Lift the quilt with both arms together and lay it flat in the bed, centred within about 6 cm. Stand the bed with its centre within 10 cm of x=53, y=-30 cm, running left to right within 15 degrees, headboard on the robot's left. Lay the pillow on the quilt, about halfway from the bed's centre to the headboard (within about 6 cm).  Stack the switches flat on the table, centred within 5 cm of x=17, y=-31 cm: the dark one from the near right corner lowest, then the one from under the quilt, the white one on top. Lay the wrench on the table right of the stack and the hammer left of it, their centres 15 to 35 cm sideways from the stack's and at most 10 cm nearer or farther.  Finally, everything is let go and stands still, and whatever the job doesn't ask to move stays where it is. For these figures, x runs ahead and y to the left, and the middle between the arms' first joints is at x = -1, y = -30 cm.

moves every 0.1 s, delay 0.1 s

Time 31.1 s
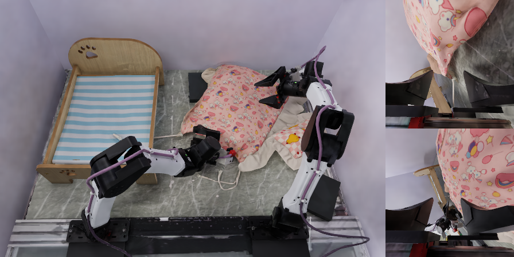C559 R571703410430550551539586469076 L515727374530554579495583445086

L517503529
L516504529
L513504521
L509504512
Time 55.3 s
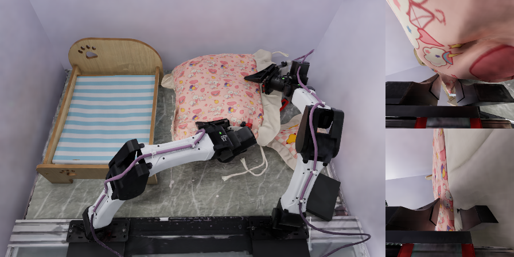C559 R559699420429534562528594480036 L513698366485554583522584450032

R488479490501493506490 L495476494506499499490
R488479491501493506490 L495477495506499499490
R489480492502493505490 L496481497506499499490
R491484494502494504490 L498487499505499498490
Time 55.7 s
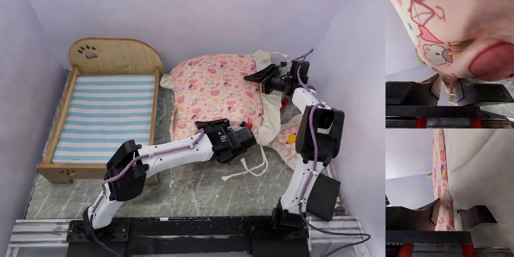C559 R558697419427533560526594479036 L512694364485552584521585451031

R494492495502496503490 L500494501503499498490
R496500496500497502490 L501500502
R497503497 L502504502
R497504497 L502504502
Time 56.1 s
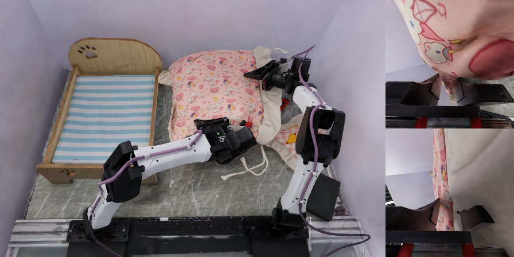C559 R557693419425530559524595482035 L511691364485549586522586454031

R497504497 L503504501
R497504497 L503504501
R498504497 L503504501
R498505497 L503504501
R498505497 L503504501
R498505497 L503505501
R498505497 L503505501
R492503490500498501490 L498503492500500500490
R485501482500498502490 L493500484501499500490
R479499475501497503490 L486498477502499501490
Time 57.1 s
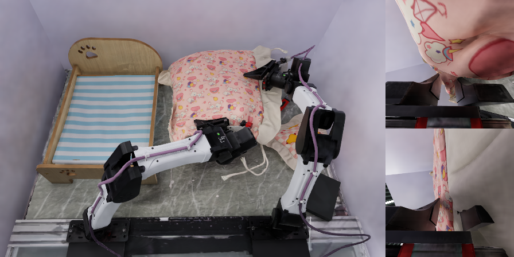C559 R557693418425530559524596482035 L511691363485549586522586455031

R473492473502497503490 L480494475503498502490
R467488476503496503490 L474491477504497502490
R463490479503497503490 L472492479503497502490
R458494482502497502490 L467496482503496502490
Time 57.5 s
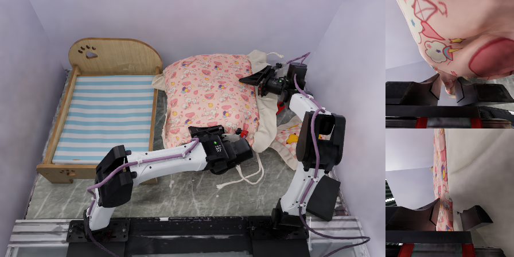C559 R550692411423527557522596485035 L505689355483547587521587456031

R455498484501498502490 L464499484502497502490
R451499488 L461500487502497502490
R450499490 L458500489502498502490
R464498494 L471500495502498502490
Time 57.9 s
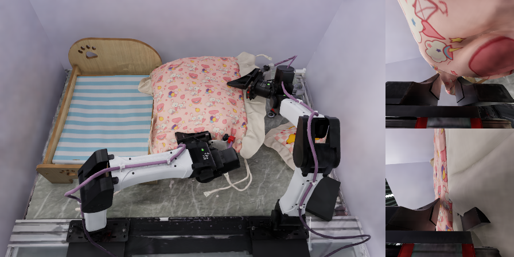C559 R538691406419524554520597486035 L494688349481547586521588457031

R464498496502503500490 L470500497502499502490
R464499497502504499490 L469501500
R466500499502504499490 L471504501
R462499499502505499490 L465501502
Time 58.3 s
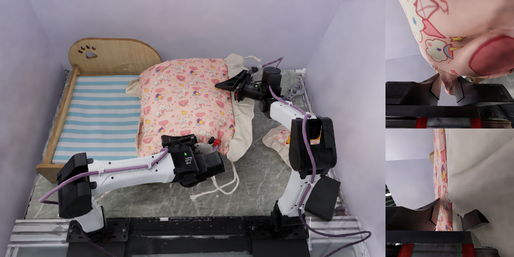C559 R526691403418524552519597486035 L483688346481546587521588458031

R461499499502505499490 L464501503502501502490
R466501500502506499490 L470503503
R463502500502506499490 L466502503
R462502501502506499490 L466502503
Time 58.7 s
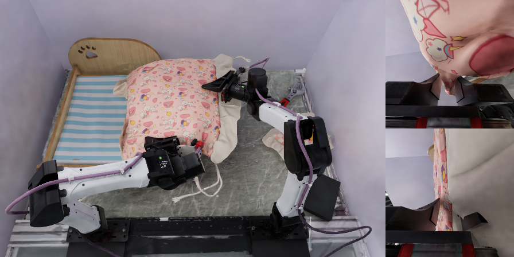C559 R515690401418524552519597486035 L471687345482545587522588459031

R467504502502506498490 L471506504
R461505502502505498490 L467506503
R458505504502505499490 L466506504499501503490
R462504505503505498490 L471508504499501504490
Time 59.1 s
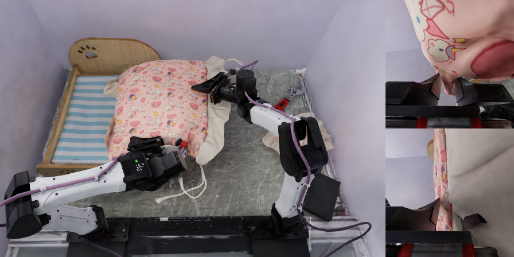C559 R506690400419525554519597484035 L460686344482544588523589460031

R457506507503504499490 L468508504498502504490
R455509508503504499490 L468510504497502504490
R460511509503504498490 L474512505497502504490
R457511509503505499490 L471512504496502505490
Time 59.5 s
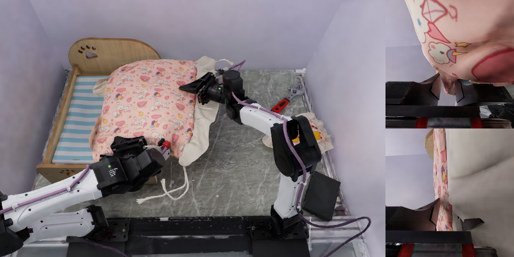C559 R494689398419525553519597484035 L448686344482543589524589462031

R457509509504506499490 L470511505497503505490
R461509510504506498490 L474512506496503505490
R457510510504506498490 L470513506496504505490
R457510511505506498490 L470513508496504505490
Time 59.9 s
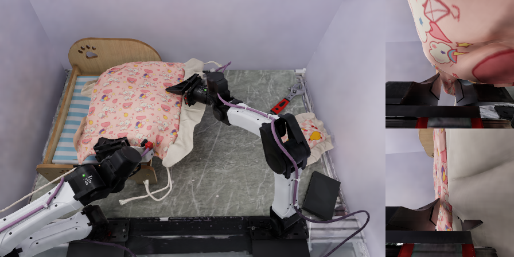C559 R483691398419525553519597483035 L436686344482542589525589463031

R465511513505507498490 L478513509496504505490
R463515515505507498490 L476516510495505505490
R462516516505507498490 L474518513495505505490
R467514517506507498490 L481517512496506505490
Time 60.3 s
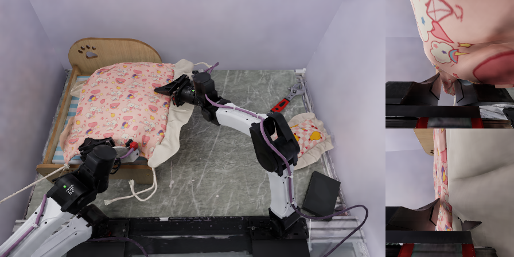C559 R473692398419525553519597483035 L425687344482542589526589463030

R468516517505507498490 L482519513495506505490
R474515517506508497490 L485519515496506505490
R473515519506508498490 L484519517496507505490
R478515516505508497490 L490519513495507505490
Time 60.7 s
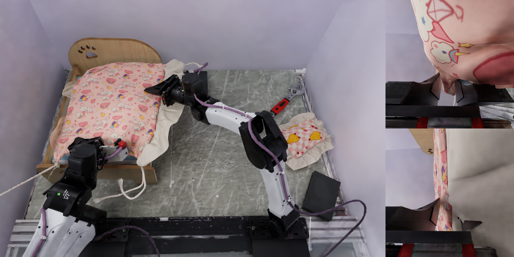C559 R464694400419525553519597484035 L417690346481541589526590464030

R481515514505508497490 L493518512495507504490
R483513514505508497490 L494516512495507504490
R482512514505508497490 L494517512495507504490
R483514514505507497490 L495517511495507504490
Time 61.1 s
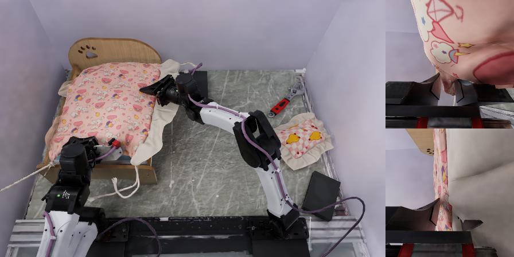C559 R460696401419525553519597484035 L412691347482541589526590464030

R485515513505508497490 L496518511494507504490
R486516513504508497490 L497518511494507504490
R486515513504508497490 L497518511494507504490
R486516513505508497490 L497519511494507504490
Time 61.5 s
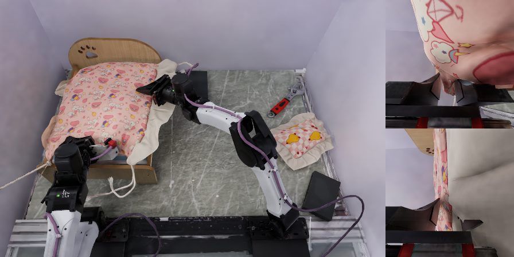C559 R457696402419524553519597484035 L409692348481540590526590465030

R488515512504508497490 L500518510494507503490
R491514511504508497490 L502517509494507503490
R492513511504508497490 L504516509494507503490
R493512511505508497490 L504515508494507503490
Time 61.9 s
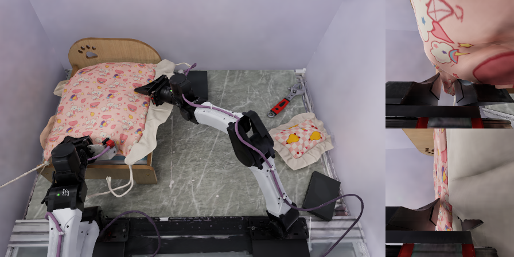C559 R455697403419524553519597484035 L408693348481540590526590465030

R493512511505508497490 L505515508494507503490
R493512511505508497490 L505516508494506503490
R494511510504507497490 L505515507494506503490
R496507508505506497490 L505512504495506503490
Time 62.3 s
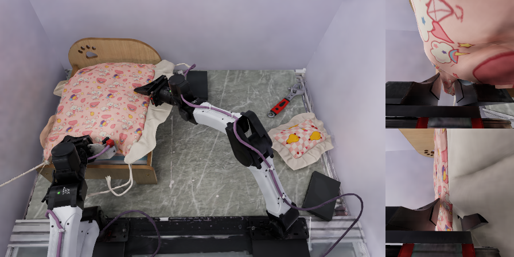C559 R454700404420525555519597483035 L407694350481541589525590464030

R497499506505504498490 L505507502496505502490
R499492505506503499490 L507503501498505502490
R501490505505502500490 L508503501498505501490
R501490504504502501490 L508503501498505500490
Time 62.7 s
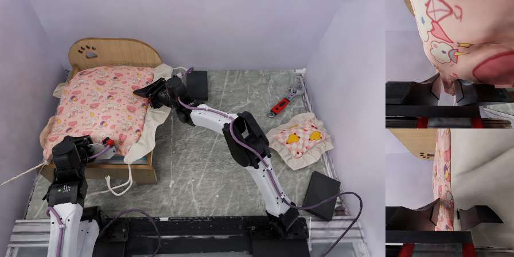C559 R453703404423527558521596483035 L406696350480543588523589462030

R501490504504501501490 L508503501498505500490
R501490503504501501490 L507503500499504499490
R501490503503501501490 L507502500499504499490
R501491503503501502490 L507502500499503498490
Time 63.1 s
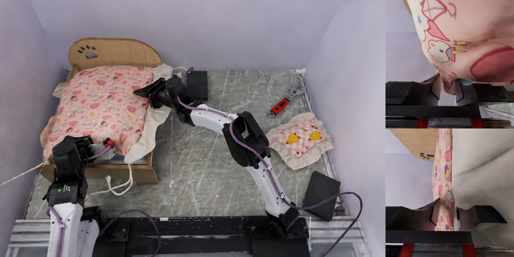C559 R453703405423527558522596485035 L406696350480543588521590461030

R500491502 L506502500500503498490
R500491502 L506501500500502497490
R500491501 L505501500500502497490
R500491501 L505501500500502497490
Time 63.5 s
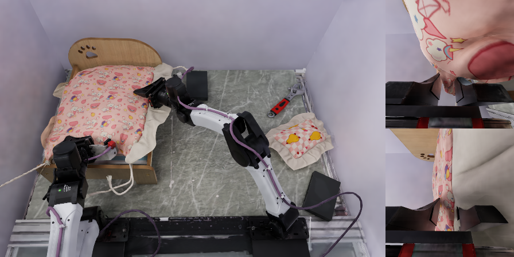C559 R453703405424527559523596485035 L407696350481544588520589460030

R500491501 L504501500500501497490
R500491500 L504501500500501497490
R500492500 L503501500
R500491500 L503501500
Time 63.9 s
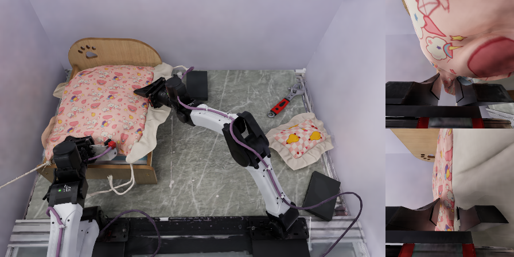C559 R454703405424527560523596486035 L407697350482544588520589460030

R499492500 L502501500
R499492499
R499491499
R499492499500499503490
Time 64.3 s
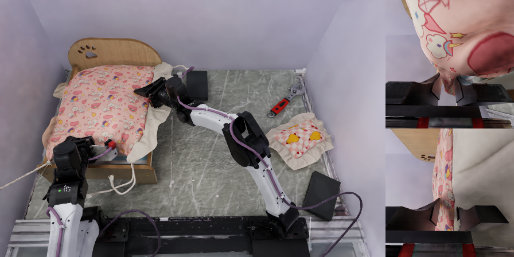C559 R454703406425527560523596487035 L407697350483544588520589459030

R499492498500499503490
R499492498499499503490
R499492498499499503490
R499492498499499503490
R499495498501499504490 L499506500503500500490
R500499498503499504490 L499513500505500500490
R500502497505499504490 L499520501507500501490
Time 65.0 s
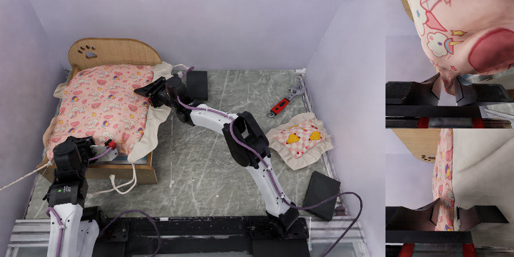C559 R454703406425526561524596488035 L408697350484544588521589460030

R501505497506499505490 L499523502507500502490
R500505497504500506490 L498515503505500503490
R499503496501499506490 L497509503503500503490
R499503495498499505514 L496506503500500502514
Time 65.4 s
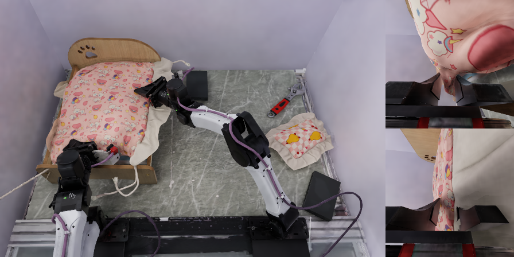C559 R454702407425521563524597496035 L408701350484537592521592467030

R498503494497498504513 L496504502499500501513
R498501494496498504525 L495501503498500501525
R500504495493499502514 L493504501496498501515
R520505502490503499509 L486506491488489500511
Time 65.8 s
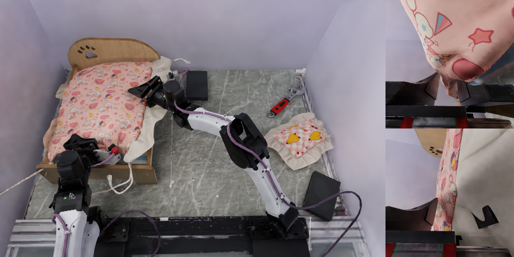C559 R448699401421516559522598503055 L412698353492532594519593470048

R541504510488508496500 L483508481481482500500
R553502508486509494500 L480506473475477499500
R559498504484510492500 L475503468473472501500
R560484504483510490500 L468499466473469502500
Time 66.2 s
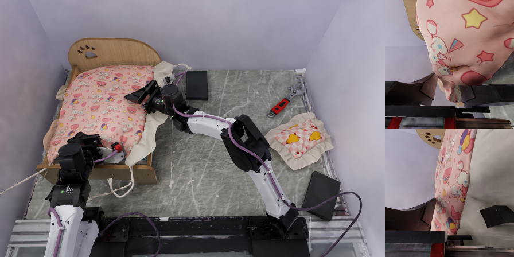C559 R449699394419520555525597501060 L417698352498545589524587457055

R560479503482510488500 L466499464472468503500
R565483512483511482500 L465497463470468503500
R570493521485512477500 L466493463470470503500
R576509539495514470500 L467489464470471503500
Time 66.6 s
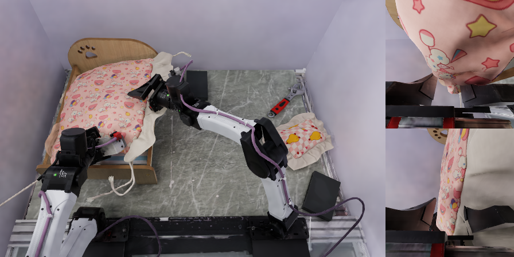C559 R456684387419527553532595500060 L417694348492564576536573442056

R582524552503514464500 L468488463469473504500
R587537560509514459500 L464490473473473502500
R590541564513515456500 L459492482477473500500
R591541567516515455495 L450495503487471496490
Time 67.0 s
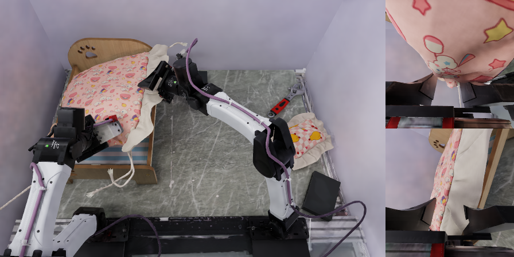C559 R467678395427537558554583514060 L416687346489580559549556433056

R591546568517515455495 L446495521496471494490
R591552568516515454494 L444495537502472493488
R591558569516516454500 L445492547507474492494
R586566570515517454500 L444489554509474492490
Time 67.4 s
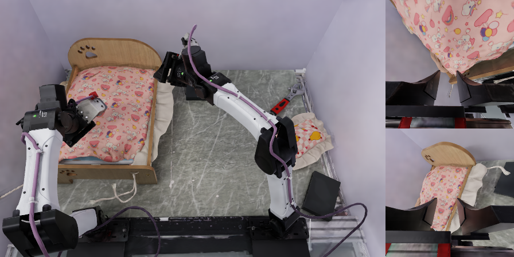C559 R480677408440538571577553536054 L407687356492586551572540443044

R500500500500500500500 L500500500500500500493
R500500500500500500500 L500500500500500500495
R501492497497502506500 L502502484497501504500
R519498509497507502500 L482498492497495506500
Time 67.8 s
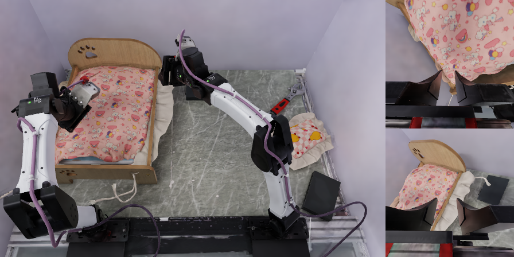C559 R479680409442538572581535547053 L409686365503582556578534447036

R534504519495511501500 L473504492495492509500
R543506526494514501500 L471505491494491510500
R542506526493515501500 L470503490495491511500
R542506525493515501500 L469503490495491511500
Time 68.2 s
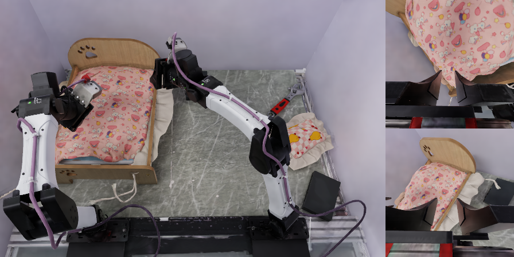C559 R474679407438536570579534552053 L411686365507582557578532446036

R539506523493514501500 L471503491495491511500
R531506515494511501500 L476502492495493511500
R518505506495508501500 L481502492495494511500
R506505499496504500500 L484501493496495509500
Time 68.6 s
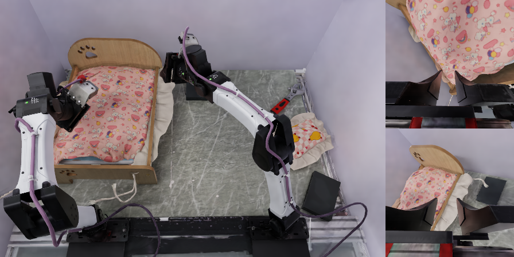C559 R484679413445538575583537542053 L407686365502583556579533449036

R499508495497501499500 L487501494497496507500
R498512496497499498500 L491500496498497505500
R498511498 L494500497499498504500
R498509499 L497499499
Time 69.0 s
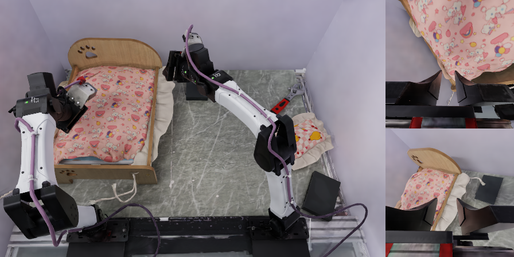C559 R486679413447539576584538539053 L404687363496584554579536450036

R498507499
R498506500
R498505500
R498504500
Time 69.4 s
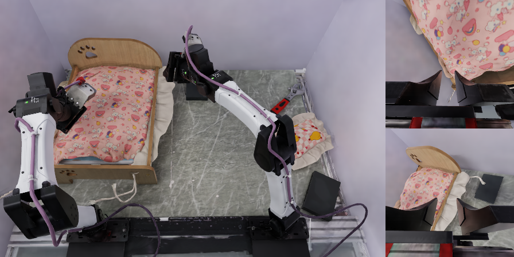C559 R486679413448540575584538538053 L402686363493584553579537451036

R498504500
R510515515505502491500 L486506518499492494500
R522527530510506483500 L471512536497484490500
R532537543514508475500 L459518553495476485500
R538546553516511471500 L455525557494472482500
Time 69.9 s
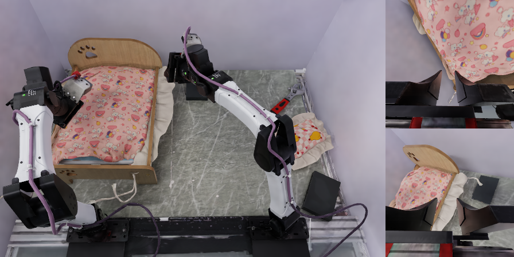C559 R487681415450540577586530540053 L397687369492586551583534456036

R545551560517513468500 L459524555495471481500
R548548562518514467500 L462520551495470481500
R545544560519513468500 L463519549495469480495
R541540558520512469500 L464521547493469479495
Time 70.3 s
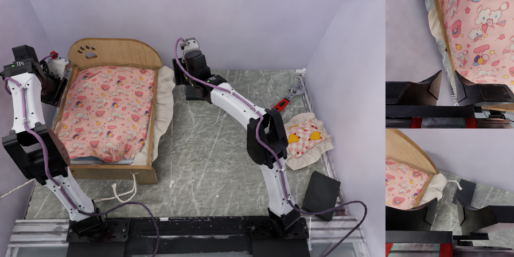C559 R498697428469542585594499535053 L381694390490589545596521480035

R533539557520512471500 L480520526493477483500
R528538556521511473500 L497518502493486486500
R524535556522511475500 L515514479490493488500
R523533555522511475500 L514500483495496492500
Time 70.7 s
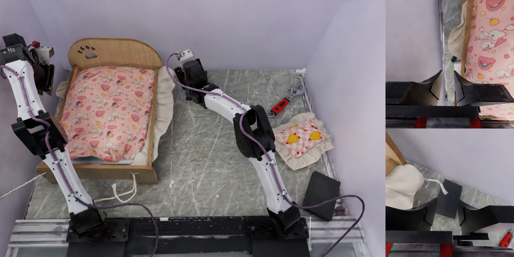C559 R506715442486537592591467527053 L370700403491591540600510500032

R520515542518510483500 L511496491498497495500
R517498527514508490500 L508495494500498496500
R514484514509506496500 L507494496500499497500
R509473512510505501500 L504494497
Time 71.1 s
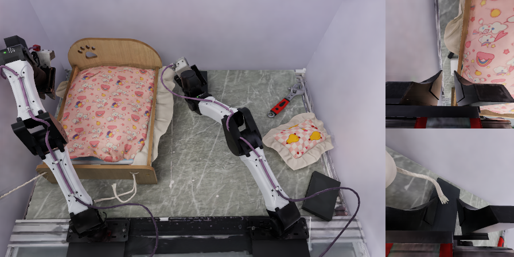C559 R509728451497529596583448519053 L373701400494593536600505502032

R508476511508504502500 L503493499
R507478510507504502500 L500492501
R506482509505503502500 L499492502503500501500
R505490506503502502500 L498493502503500502500
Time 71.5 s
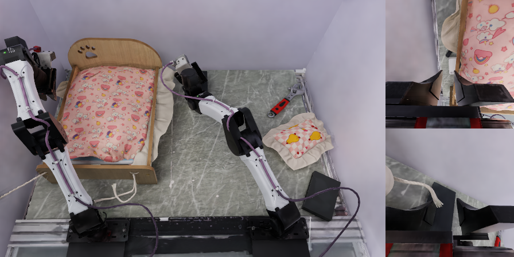C559 R510723453499523597583447514053 L374701399496594535600503503032

R503500502 L498496502
R501506499 L499501502
R499507498 L498507503
R498508498 L498510502
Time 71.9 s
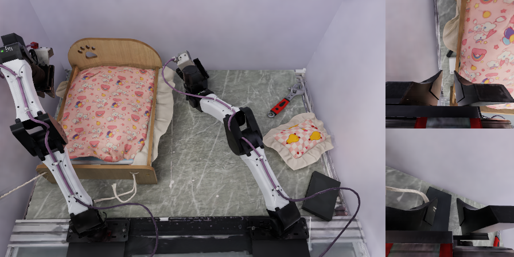C559 R511719455500520598584448511053 L374697399495592538600505503032

R498507498 L498508501
R498507498 L498506501
R498507498 L499506500
R498507498 L499506500
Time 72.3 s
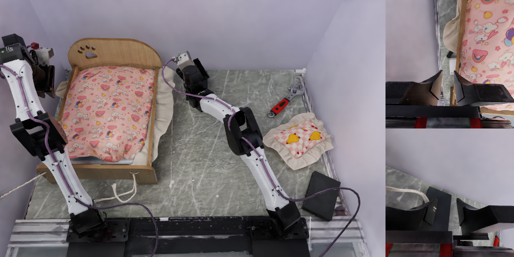C559 R511719455500520598584448511053 L374698400495592539600505503032

R498507498 L499506499
R498507498 L499504499
R499507498 L499504500
R499506498 L500503500
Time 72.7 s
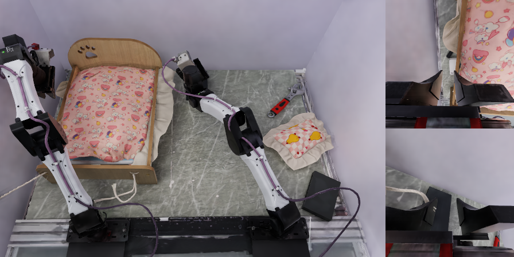C559 R511719455500520598585448511053 L374698400495592538600504503032

R499506498 L499502500
R499505498 L499502500
R498503499 L499502500
R498502499 L499502500
